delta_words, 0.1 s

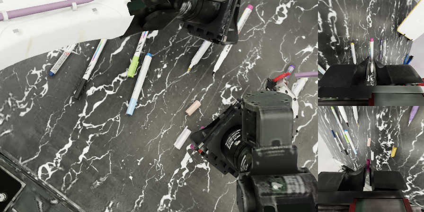R 61 682 84, -24 84 49, 71 50 -50, 10. L 112 660 256, 66 73 19, 71 -51 -48, 9. Camera 760, -2 98 19, 100 2 0

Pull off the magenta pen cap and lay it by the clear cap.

R right 16 down 19 near 2 tipnear 7 cw 1 tipright 14 close 10 L left 44 down 32 away 23 tipaway 4 cw 2 tipleft 17 close 9
